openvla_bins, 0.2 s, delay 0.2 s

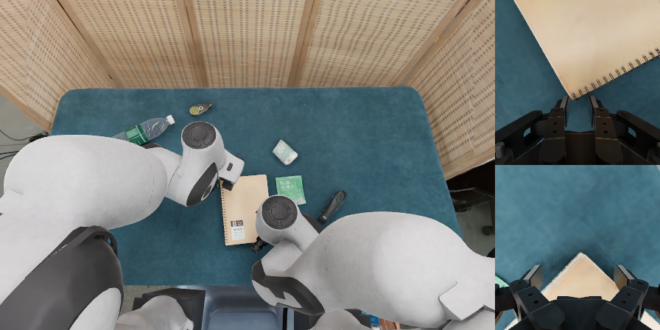R 66 212 822, 1 37 93, -65 71 -27, 85. L -97 45 854, 0 33 94, -38 87 -30, 24. Camera 867, 0 -37 -93

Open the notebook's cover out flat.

128 128 128 128 128 128 254 127 128 128 128 129 128 72
